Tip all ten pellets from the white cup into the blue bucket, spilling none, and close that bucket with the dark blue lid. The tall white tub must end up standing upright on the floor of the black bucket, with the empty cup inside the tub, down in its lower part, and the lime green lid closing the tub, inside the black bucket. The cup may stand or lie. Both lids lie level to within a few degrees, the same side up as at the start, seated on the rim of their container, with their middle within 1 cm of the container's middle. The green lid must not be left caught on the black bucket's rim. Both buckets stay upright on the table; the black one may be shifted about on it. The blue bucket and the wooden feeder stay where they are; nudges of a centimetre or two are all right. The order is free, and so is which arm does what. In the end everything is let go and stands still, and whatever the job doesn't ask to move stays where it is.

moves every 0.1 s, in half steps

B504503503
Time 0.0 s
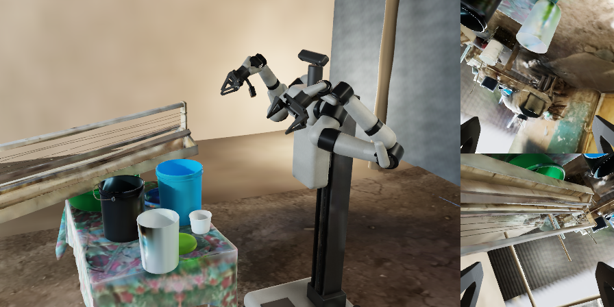C520 R490617770427561470505460408089e564645836 L538617649428562470563541434089e638645654

B508506505
B512509507
B514511508
B515512509
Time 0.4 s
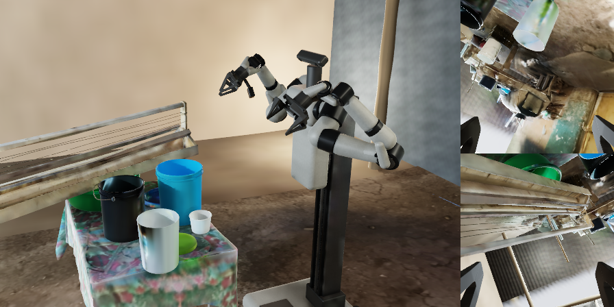C520 R488617766427561469506460408089e562645833 L538617646428562469564541435089e637645652

B515512509
B515512509
B516512509
B516512509
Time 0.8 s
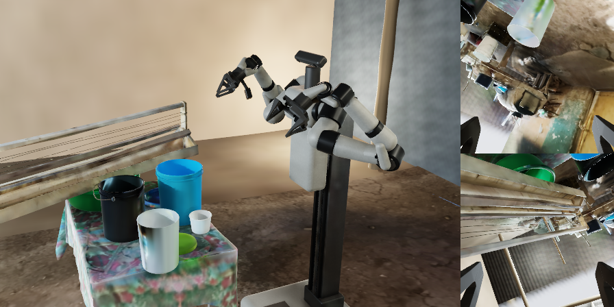C520 R485617759428561467508460409089e557645828 L537617641429562467565541436089e637645649

B516513509
B515513509
B515513508
B515512508
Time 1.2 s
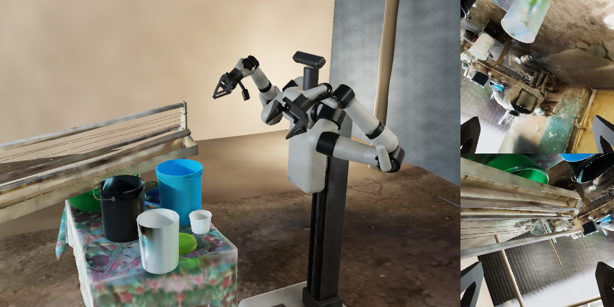C520 R482617753428561466509460409089e553645823 L537617635430562466566541438089e636645645

B515512508
B516512509
B516512509
B516512509
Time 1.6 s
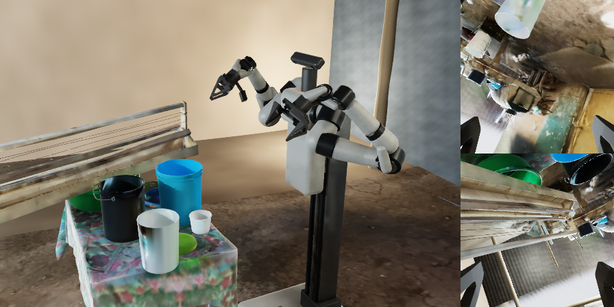C520 R479617747429561465511460409089e549645818 L536617630430562465568541439089e635645642

B516512509
B515512508
B515512509
B515512509
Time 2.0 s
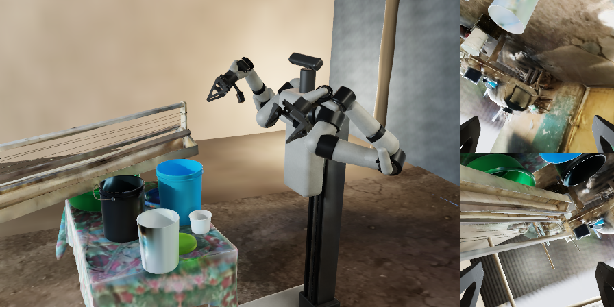C520 R477617741430561463513460409089e545645814 L536617625431562464569541440089e635645639

B515512509
B516512509
B516512508
B516512508
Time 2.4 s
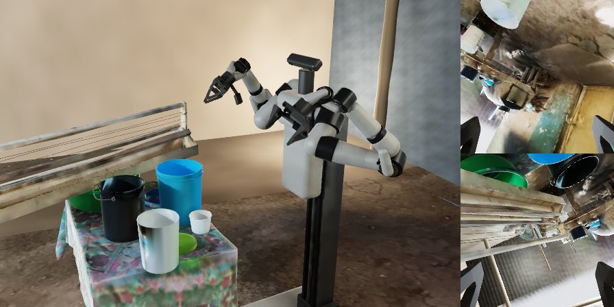C520 R474617734431561462515460409089e541645808 L536617619432562462570541442089e634645635

B516512508
B515512509
B515512509
B515512509
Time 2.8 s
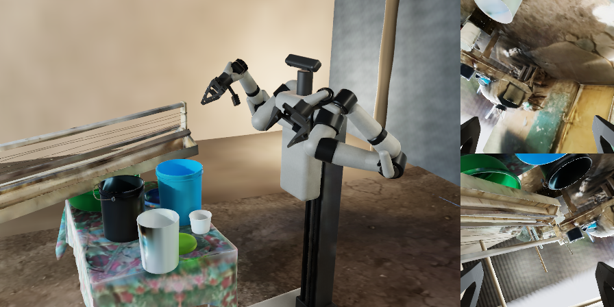C520 R472617728431561461516460410089e537645803 L536617614432562461571541443089e634645632

B515512509
B516512509
B516512509
B516512509
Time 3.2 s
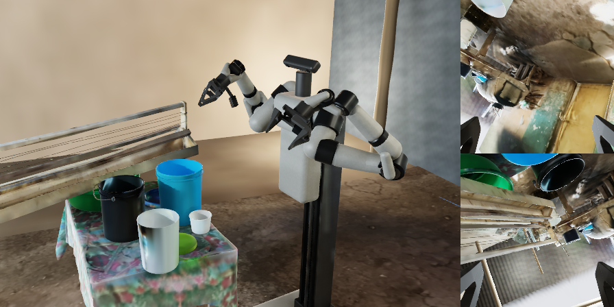C520 R470617721432561459518460410089e534645797 L535617609433562459572541444089e633645628

B516512508
B515512508
B515512509
B515512509
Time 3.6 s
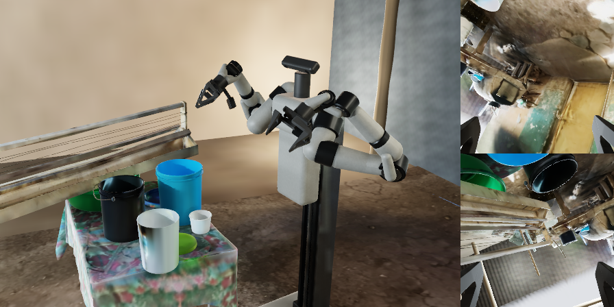C520 R468617715433561458520460410089e530645792 L535617604434562458573541446089e633645625

B515512509
B516512509
B516512509
B516512509
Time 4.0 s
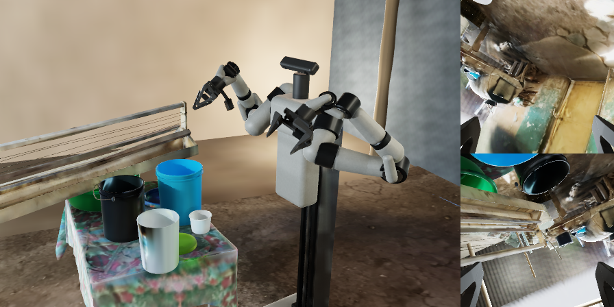C520 R466617709434561457521460411089e527645787 L536617599435562457574541447089e633645622

B516512508
B515512508
B515512508
B515512509
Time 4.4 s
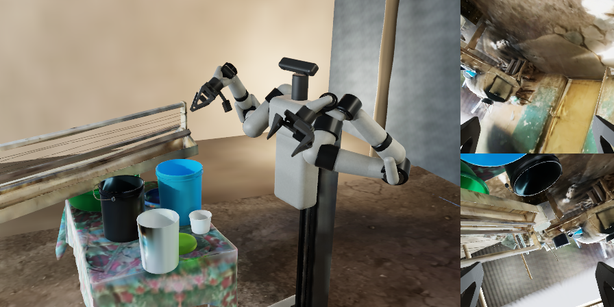C520 R464617701434561455523460411089e523645781 L536617593436562456575541449089e632645618

B516512509
B516512509
B516512509
B512509506
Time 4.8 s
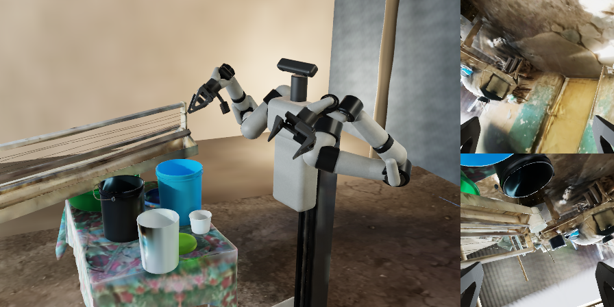C520 R462617695435561454525460412089e520645776 L536617589436562455576541450089e632645615

B508506503
hold
hold
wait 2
R481504482500484497500 L495518487507514500494
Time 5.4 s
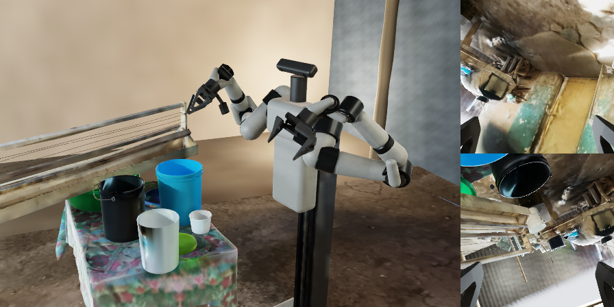C520 R462617693436561454525460412089e519645774 L536617586437562454576541450089e632645614

R461510465501470496500 L491538471514528500494
R446512452501458496492 L488554458521536498486
R449506444500452497492e419458483 L484558460521542498490e479502463
R444510444501450496490 L476566461523544499484e470500452
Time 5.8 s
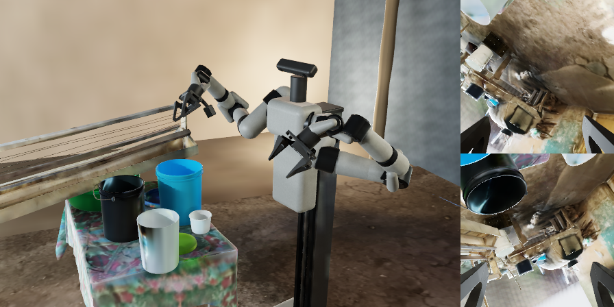C520 R452622685454564439545457421081e508639773 L534628579429568481563548439073e630646610

R448506442501450498495 L473560462522542503490
R454512441502452497491 L463568466525540503483
R458526439509452494493 L451584473527540500488
R467540435516452491488 L440590485526534501482
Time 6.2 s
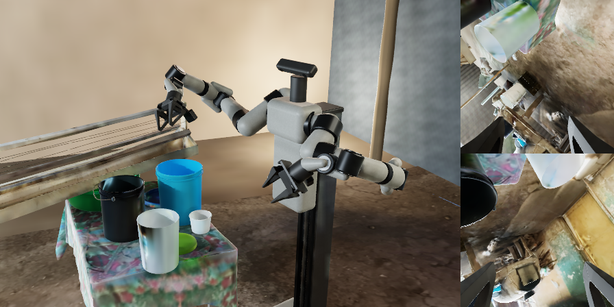C520 R440628672484567428568455443067e491623765 L525649572428567520542565436048e622643598

R474550433520454492492 L434584490523526502489
R500578434530464489487 L428580501522518503485
R518600439538476488491 L424574503519510504491
R542614451542492488488 L415570509518502505487
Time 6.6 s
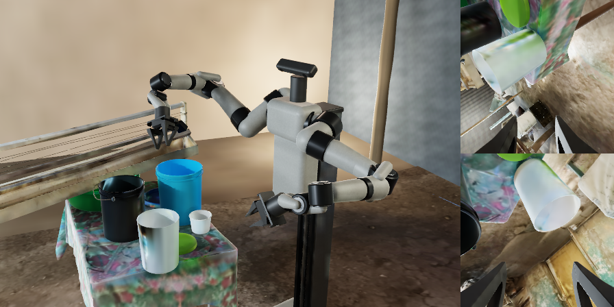C520 R440644660505582443576460449050e480606752 L511670574433563540536575444028e611642590

R549610461543504494493 L412568511518496505492e441518483
R566600473542514495491 L409564519515492506489e441534493
R569596478543520498494 L411568523515490503493
R575586484540522502492 L409570529516486502491
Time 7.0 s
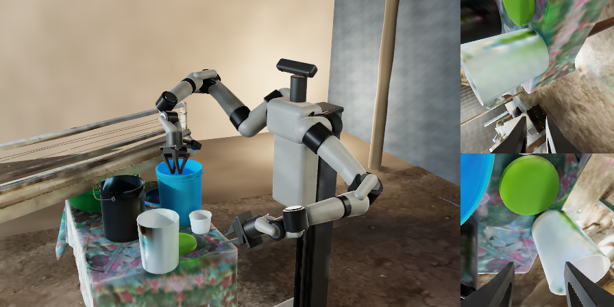C520 R454666654504595468568474431038e477599744 L495687578430557544539581457014e599650590

R575584491541524504495 L408576533514482500494
R580584498541528504494 L409576539514480500494
R580584500541530504500 L408578543516480499500
R574576503538526505495 L418570540514482498493
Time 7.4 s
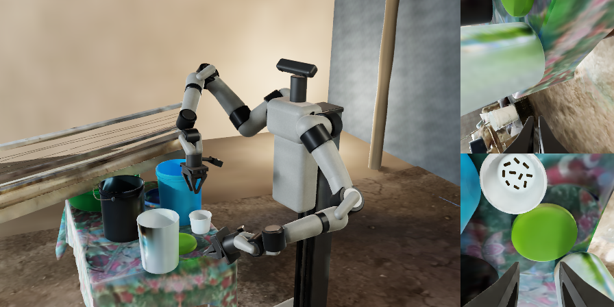C520 R469682652498600495551497414031e475592733 L478704586425553540545585471002e589663596

R569572502534522504500 L423560536511484498500e442556545
R543546506520510502500e489514463 L454528517506490499500e464534531
R517518507507502500500e493518495 L480506508
L499500494
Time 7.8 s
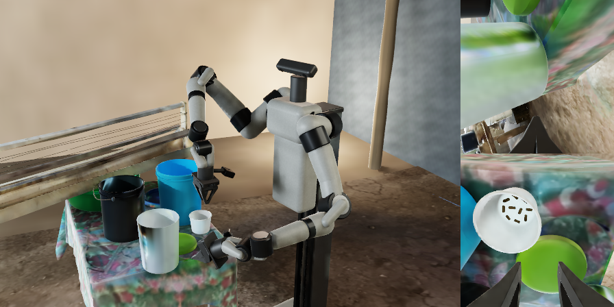C520 R477690653497600507546507411028e473593725 L470709590423552538546586477000e582669601

R496496499 L501500496
R496498499
R496498499
R496498499
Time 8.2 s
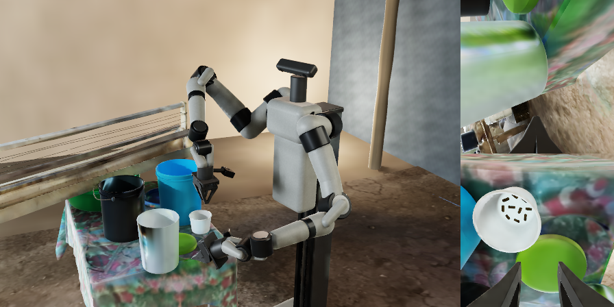C520 R477690653497600507545507411028e473594725 L470709590423552538547585477000e581669601

R496498499
hold
R497538505 L479514509
R496580509 L459530520
R506600509 L443532533
R513592506 L433520539
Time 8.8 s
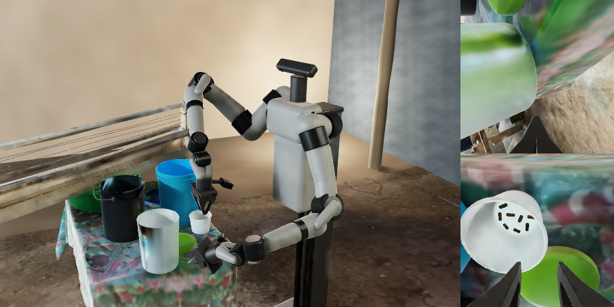C520 R475703654495600507545508411028e471599722 L464716593424554537549584477000e576671603

R506564499 L445506525
R506548499 L459496520
R507526497501498498471 L467494516
R504512498501500498471 L468496514
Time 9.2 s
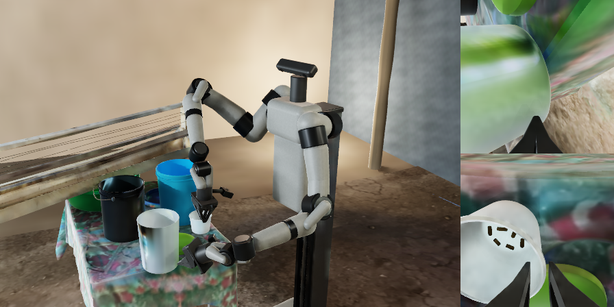C520 R475710654496600507545508411014e469604719 L457717595424553537548585478000e569671605

R504504498500500497486 L463494521
R504504498 L458492522
R506504499 L453490525
R506504499 L453490525
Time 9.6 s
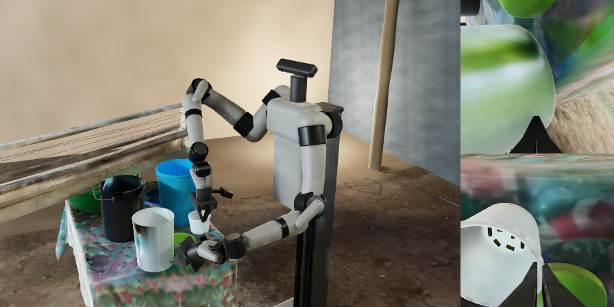C520 R475711654496600507545508411003e469604719 L450718599424553536549584478000e563670607

R506502499 L453490525
R506502499 L453490525
R504502501 L487478508
R504502501 L523464492
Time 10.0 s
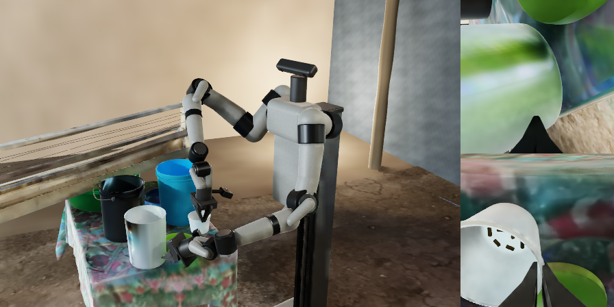C520 R475711654496600506545508411003e469604719 L444714602423552537547586478000e559669608

R504502501 L549466479
R503502502 L561482472e559516493
R503502502 L540496489e533512501
R503502502 L514502505
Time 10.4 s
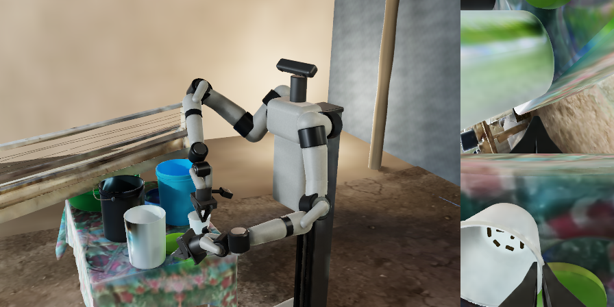C520 R475711654496600506545507411003e469604719 L452710596423553535548585477000e567671606

R503502502 L502502511
R503502502 L500500510
R503502502 L500498510
R503502502 L500498510
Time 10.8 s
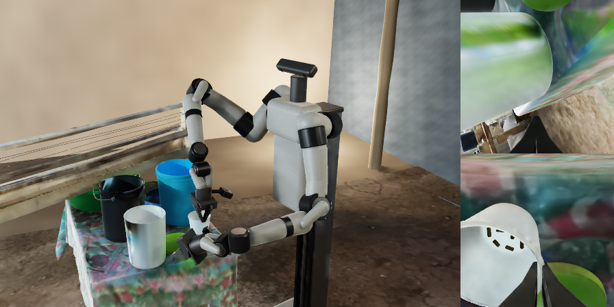C520 R475711654496600506545507411003e469604719 L453710597423553536548585477000e567671606

R503502502 L500500507
R503502502 L498500506
R503502502 L498498506
R503502502 L499500502
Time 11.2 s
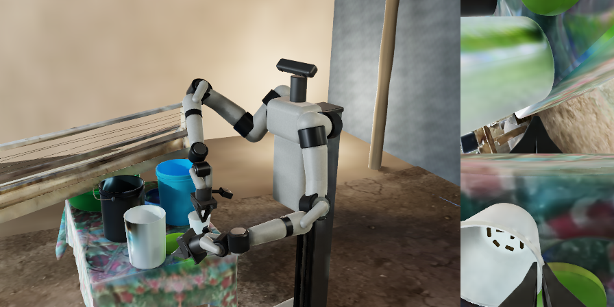C520 R475711654496600506545507411003e469604719 L453710597423553537547585477000e567671606

R503502502
R503502502
R503502502
R503502502
R504474501490504493497
R503446500480510483497
R499410492470518477497
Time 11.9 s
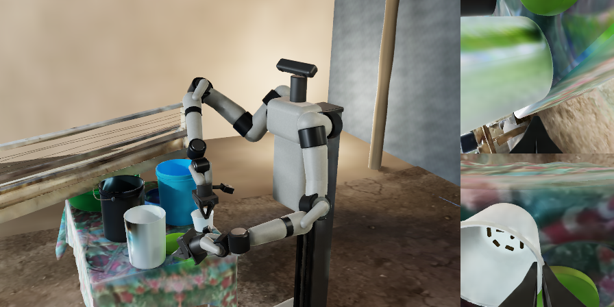C520 R478708655503600502543500410003e470604724 L453710597423553537547585477000e567671606

R483388476463522476497
R485378470460522477497
R489382470463520476497
R489378463463520476497
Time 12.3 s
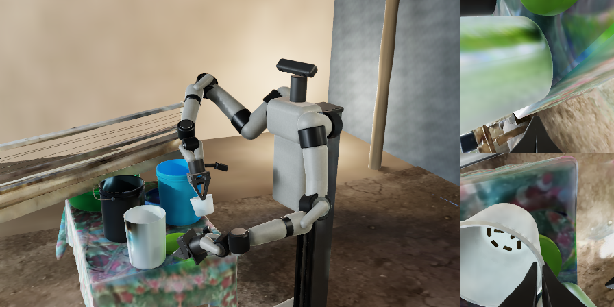C520 R476687650520595476527471408003e474603741 L453710597423553537547585477000e567671606

R486376461461520475497
R481384465465518477497
R482396470469516481497
R490438483483510490497e509518521
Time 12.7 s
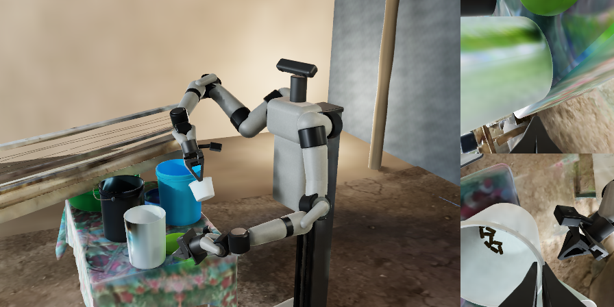C520 R474665643531581451507446416003e478605750 L453710597423553537547585477000e567671606

R495472494493504500497e505514513
R499494502
hold
hold
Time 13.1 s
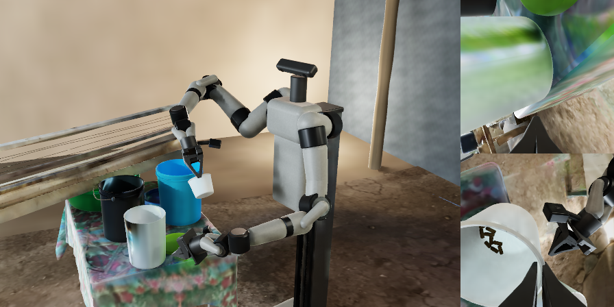C520 R473662642531580448507444417003e478607751 L453710597423553537547585477000e567671606

hold
hold
hold
hold
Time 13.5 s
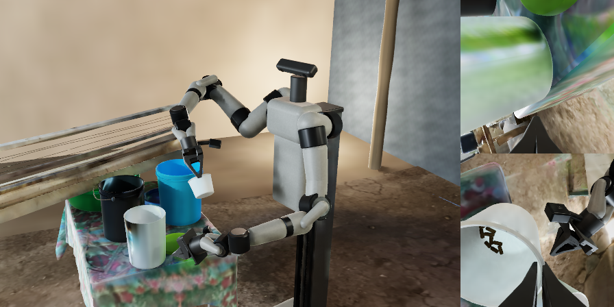C520 R473662642531580449506445417003e479609753 L453710597423553537547585477000e567671606

hold
R486476527490506490497
R474454555478512482497
R460432574464518475497
R454422582460520474497
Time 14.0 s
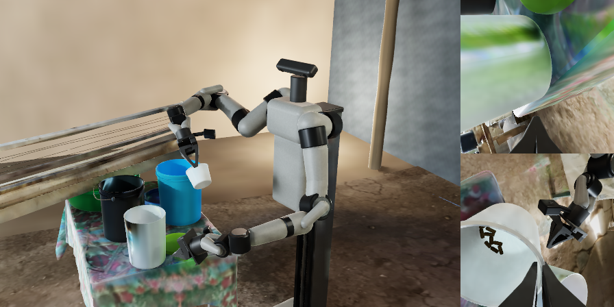C520 R468654654535568436492434426003e487623763 L453710597423553537548585477000e568671606

R446424587459522471497
R443432587459522471497
R439448582459522471497
R436460577461522472497
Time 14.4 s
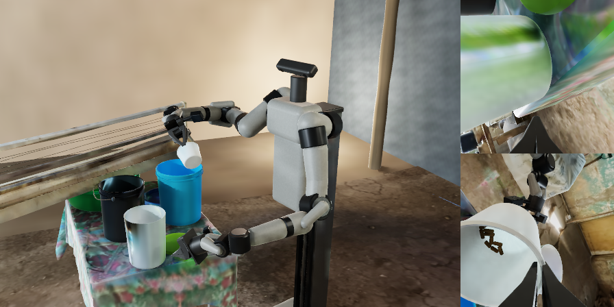C520 R458642668536543417470421446003e499641770 L453710597423553537548585477000e568671606

R442480564461516475497
R455492554459512478497
R469498540459508481497
R480494532458504487497
